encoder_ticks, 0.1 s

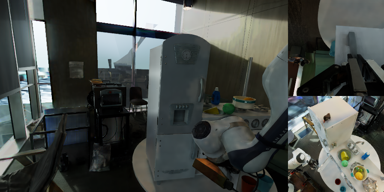R joints -4 0 5 -150 -67 130 139, 416 -120 -177, 7 -69 -72, 99 11 -1, 13. Camera 53 493 282, 88 -42 -21, -42 -91 3
2008,2051,2108,340,1291,3528,3629,13

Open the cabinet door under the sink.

2053,2101,2154,414,1413,3432,3672,0
